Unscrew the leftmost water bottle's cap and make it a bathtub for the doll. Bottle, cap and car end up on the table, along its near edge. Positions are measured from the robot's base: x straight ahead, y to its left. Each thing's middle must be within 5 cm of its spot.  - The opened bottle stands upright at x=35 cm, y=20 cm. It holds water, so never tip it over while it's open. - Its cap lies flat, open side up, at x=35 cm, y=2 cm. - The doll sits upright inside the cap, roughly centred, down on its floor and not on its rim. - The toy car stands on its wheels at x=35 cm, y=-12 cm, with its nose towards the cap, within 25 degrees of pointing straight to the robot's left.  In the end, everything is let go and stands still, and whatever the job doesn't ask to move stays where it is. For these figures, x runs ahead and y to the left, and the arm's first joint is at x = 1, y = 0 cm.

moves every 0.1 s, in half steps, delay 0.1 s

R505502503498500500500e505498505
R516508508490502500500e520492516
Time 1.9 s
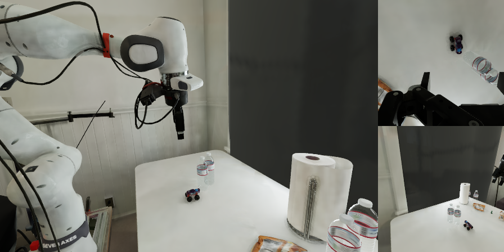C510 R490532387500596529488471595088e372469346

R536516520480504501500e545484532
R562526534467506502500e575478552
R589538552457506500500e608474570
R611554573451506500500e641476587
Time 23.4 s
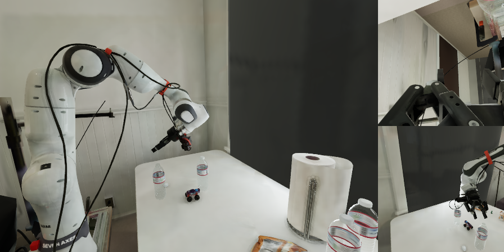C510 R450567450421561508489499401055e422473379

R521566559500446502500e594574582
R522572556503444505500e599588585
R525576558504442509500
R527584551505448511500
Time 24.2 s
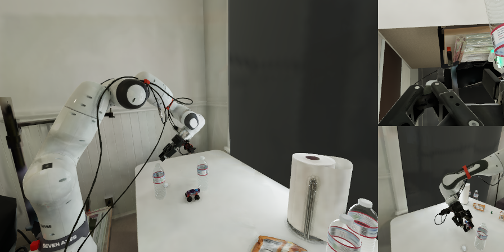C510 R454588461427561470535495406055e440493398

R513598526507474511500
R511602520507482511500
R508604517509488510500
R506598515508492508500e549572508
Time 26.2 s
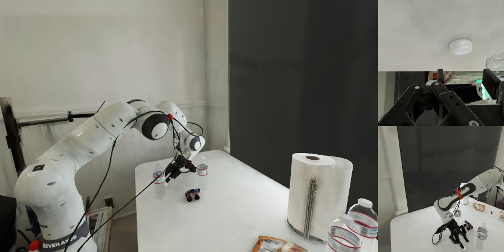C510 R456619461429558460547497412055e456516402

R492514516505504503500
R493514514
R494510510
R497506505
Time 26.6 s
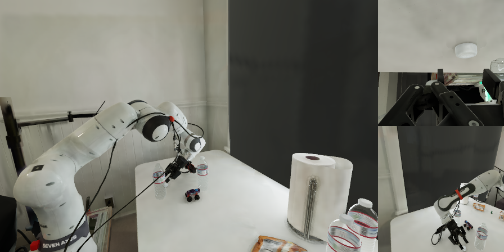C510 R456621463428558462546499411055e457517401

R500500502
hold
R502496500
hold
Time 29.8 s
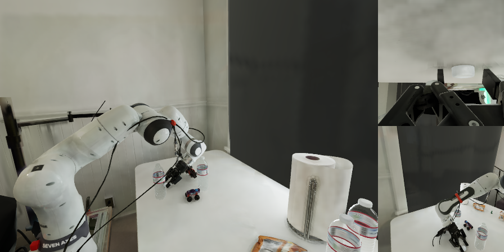C510 R456627461428558462546500411055e458521402

hold
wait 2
R500498502500500500460
R500498502500500500460
R500498502500500500460
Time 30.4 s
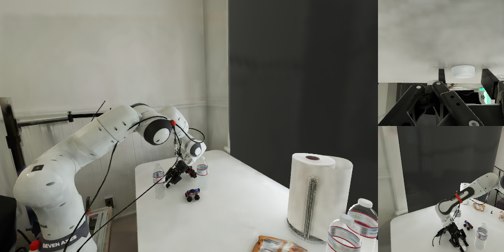C510 R456628461428558462547500411048e458521402

R500498500500500500460
R500498500500500500468e513506484
R500500500500500500473e515508484
R498498500500502500473
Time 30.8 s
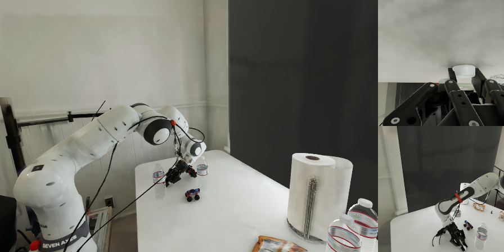C510 R457627461429559462547500412028e458521402

R496498501499504502473
R496492501498506500490
R496486501
R496464499e511488477
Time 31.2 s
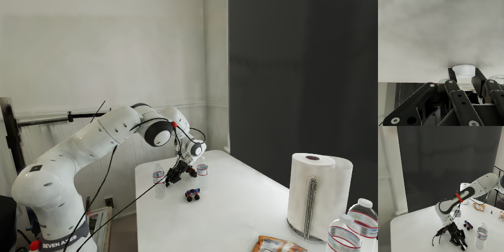C510 R457627461428559462547501412028e459521400

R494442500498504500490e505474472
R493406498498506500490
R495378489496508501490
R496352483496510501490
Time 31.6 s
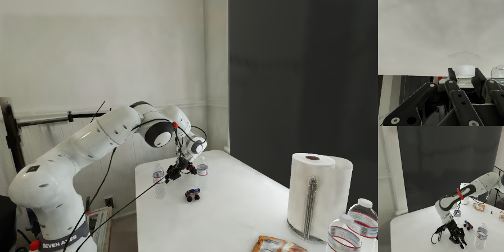C510 R458619463427559465544501410028e460518396

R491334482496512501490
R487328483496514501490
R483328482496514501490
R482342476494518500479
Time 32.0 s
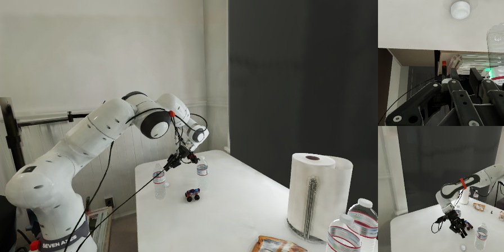C510 R459597463425559470538501408016e457508391

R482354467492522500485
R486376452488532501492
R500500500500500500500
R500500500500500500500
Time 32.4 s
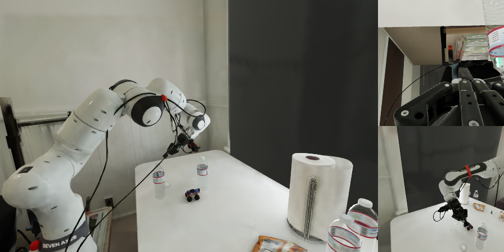C510 R460581460424560476529499404000e454499386

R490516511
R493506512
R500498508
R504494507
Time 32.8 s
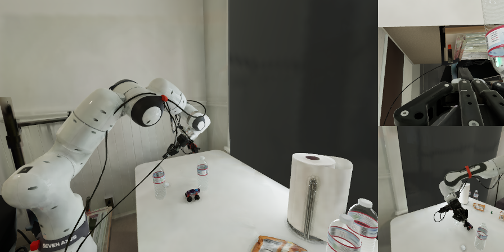C510 R459583461423559475530499405001e454499386

R504494507
R504494507
R504494507
R501496506
R501498504
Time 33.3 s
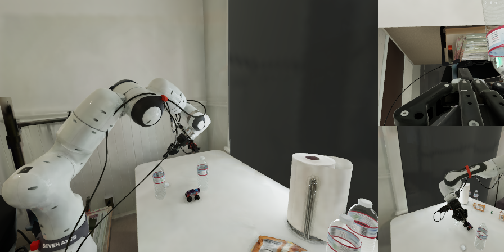C510 R459583462424560475530499405001e454499386

hold
hold
hold
R499498496
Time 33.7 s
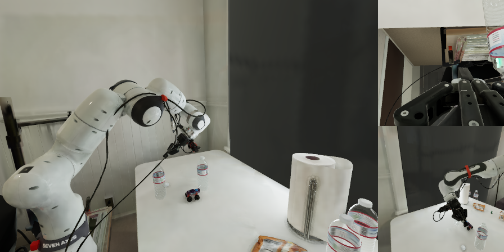C510 R459583462424560475531499405001e454499386

R498496499
R498496499
R498496499
R496508501500496502540
R494520501500490502540
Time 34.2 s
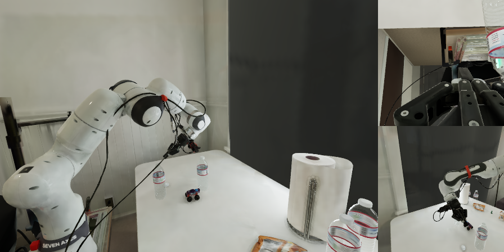C510 R460583462424560475531499405002e454499387

R493550504500480502540
R492578508500472502540
R494580508499472502538
R496592509499476502529
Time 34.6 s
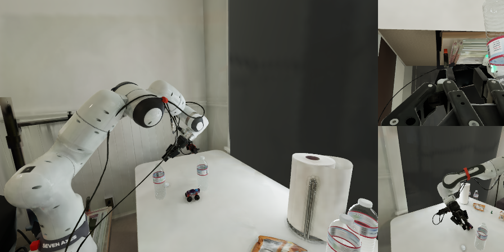C510 R458588462426560469539500408037e454501389

R502598508499480502519
R508596506499484502510
R510600506500490502500
R510596508502494500500
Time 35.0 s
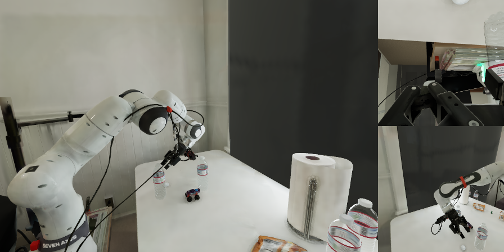C510 R456602462429559461548500412061e456509395

R510590506
R510574506e524554506
R508562506e523550502
R506552507
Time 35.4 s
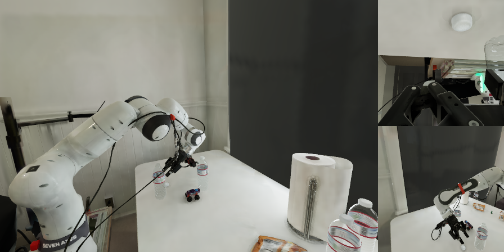C510 R457611462430559460549500413061e458515397

R502544510
R502538510
R502534510
R502534510
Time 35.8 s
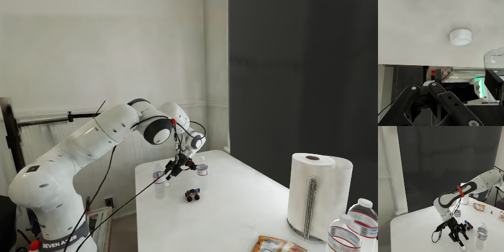C510 R457616462430559460550499413061e459518397

R502534510
R502534510e519542495
R502530510e519540493
R500524510
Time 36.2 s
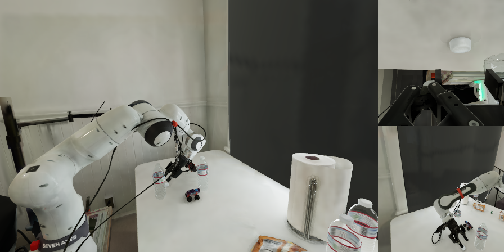C510 R457619461430559459550499413061e460519398

R500518510
R500514510
R500512510
R500512510
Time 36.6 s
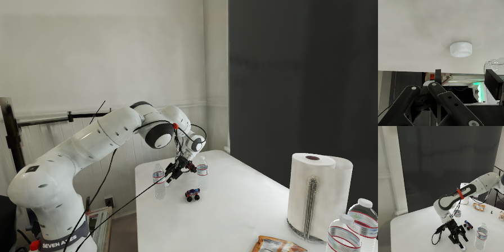C510 R457620462430559459551500414061e461521397

R500510508
R500508506
R499506504
hold
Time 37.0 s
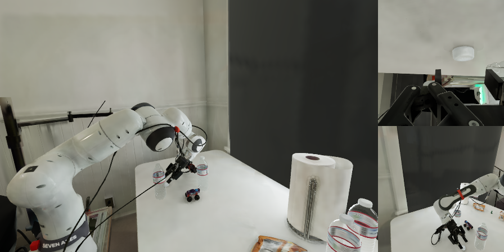C510 R458622463430559460550501413061e462523396

hold
hold
hold
hold
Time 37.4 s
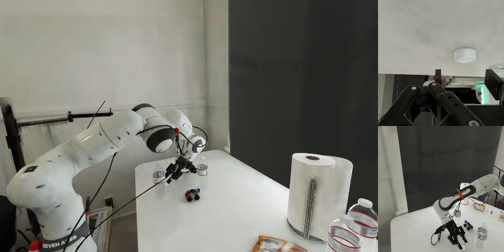C510 R458622463430560461549500413061e462524396

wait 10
R501498498
R501498498
R501498496
R501498496
hold
hold
hold
hold
hold
R495512495e502508501
R491534490499500502500e504516501
R491546488e507522502
R492542494e505520503
R494532501
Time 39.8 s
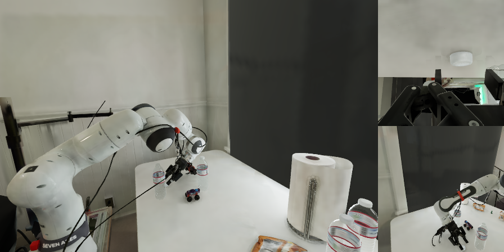C510 R457625461430559459549498413061e462524397

R498522507
R498514509
R499514511
R498512509
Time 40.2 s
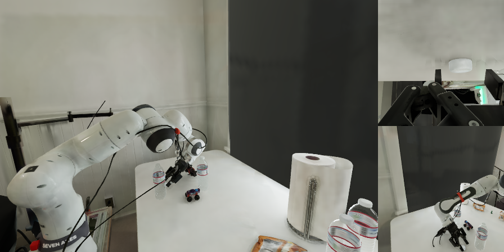C510 R457626461430559459549498413061e462525397

R498510507
R499506504
R501502504
R501498504
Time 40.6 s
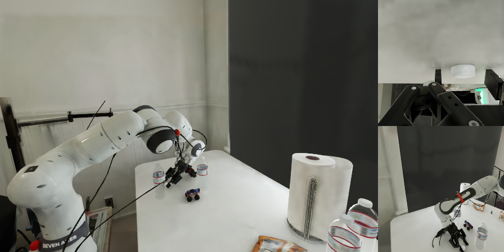C510 R456628461430559460549500413061e463525397

R503496503
R503496503
R503496503
hold
hold
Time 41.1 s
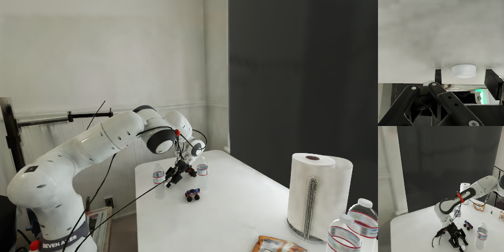C510 R457627462430559460550500413061e463526397

hold
hold
hold
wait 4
R499498496498500500460
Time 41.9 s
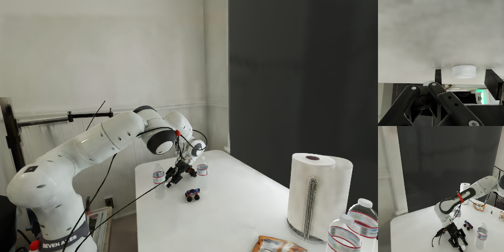C510 R457628462430559461549501413061e463526397

R499498496498500500460
R500498498498500500460
R500500498498500500460
R500500500498500500463
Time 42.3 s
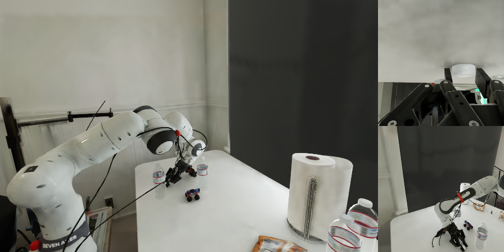C510 R457627461429559460549500413033e463526397

R500502500500500500472
R500502502500500498473
R500502502500500498473
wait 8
R499496502
R498490500
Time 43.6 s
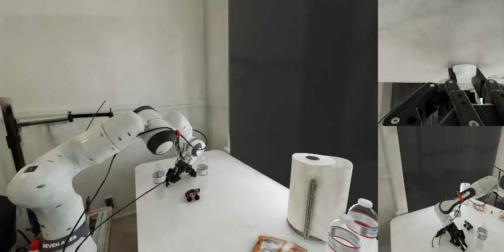C510 R456627461430559460550500413028e463526397

R500474500
R500460500
R501426498500504500490
R500396492500508502490
R499360488499512502490
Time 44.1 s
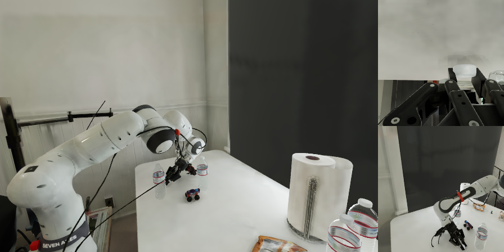C510 R457622463430560460549499413028e462523396

R494336485499516504490
R488324478499518504490
R485322475499518502490
R484332467497522503490
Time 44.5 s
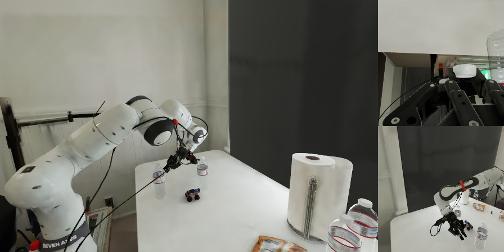C510 R459603464427559465543500410028e461514392

R483344463496524501490
R485368448490534500490
R488390435486540501490
R489408422484548500490
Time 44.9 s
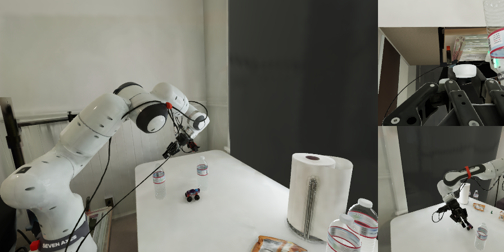C510 R459581462424560474531498405028e457502384

R489418416482552500490
R490426418481552499490e421396415
R489432422481554497490
R485448440484544496490
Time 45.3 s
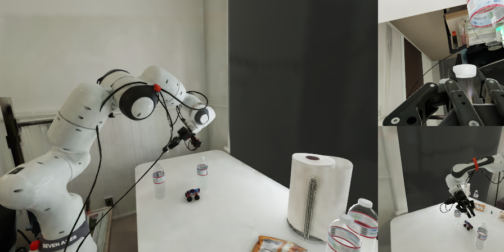C510 R462567451419557488506488401028e450489373

R483464455488536495490
R479482474455552493490
R479494489419572491490
R481500497393588492490
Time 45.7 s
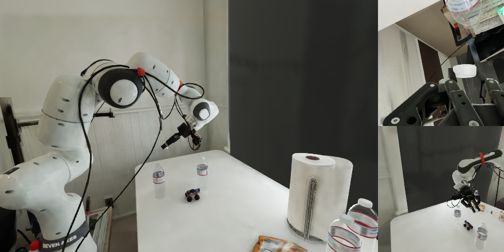C510 R462562446419558494488474404028e444483368

R485502498383594492490
R487502499376598492490
R490500500374600490490
R489498499374600490490
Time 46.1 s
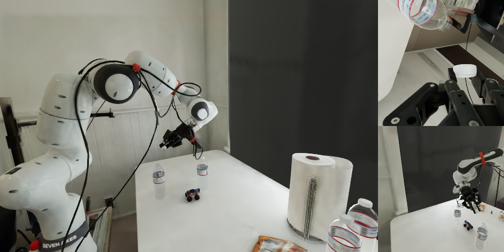C510 R461563445419558494453428449028e441481370

R491496498372600491490
R491496498372602491490
R489494497370602493490
R489494497374600492490
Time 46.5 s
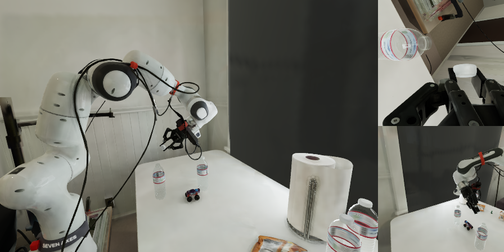C510 R461563446419559494443426536028e438480373

R488492495408576496490
R486492493406576496490
R489496482434560500490
R491500471455546503490
